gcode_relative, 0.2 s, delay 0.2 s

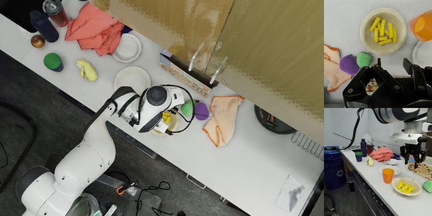R 562 -192 142, 14 -3 -99, 18 98 0, 57. Camera 295 -286 1460, 19 7 -98, 36 -93 0

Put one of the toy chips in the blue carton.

G91 G1 X-2.9 Y-0.8 Z-3.1 A0.1 B0.9 C0.3 S61.9
